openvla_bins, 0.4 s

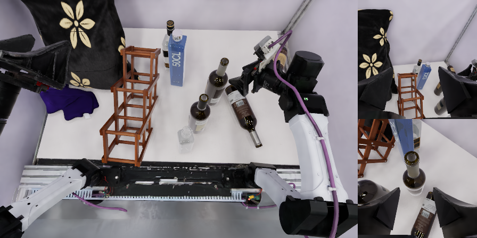R 197 -148 643, -65 -51 56, 71 -66 23, 65. L -240 -137 346, 30 -94 13, 92 25 -31, 84. Camera 830, 0 -33 -94

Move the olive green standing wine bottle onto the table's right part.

128 128 128 128 128 128 198 128 128 128 128 128 128 255
